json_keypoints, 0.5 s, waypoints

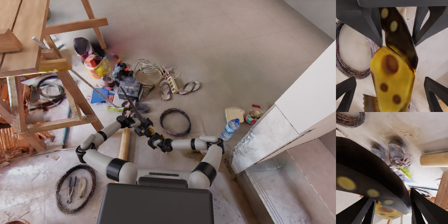R 401 90 235, 67 31 -67, -66 66 -36, 43. L 439 129 267, 6 -44 -90, -64 67 -37, 86. Camera -107 -7 1415, 52 0 -85, 4 -100 3
{"right": {"points": [320.2, 52.7, 315.9, 421.7, 68.9, 246.5, 380.3, 110.5, 224.1]}, "left": {"points": [432.0, 181.2, 375.1, 404.8, 164.9, 247.7, 473.0, 93.1, 286.9]}}

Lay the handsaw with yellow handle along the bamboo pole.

{"right": {"points": [320.1, 52.7, 315.9, 407.5, 83.1, 238.8, 394.3, 96.3, 231.6]}, "left": {"points": [432.2, 176.5, 363.2, 404.9, 160.2, 235.6, 474.2, 88.2, 275.4]}}
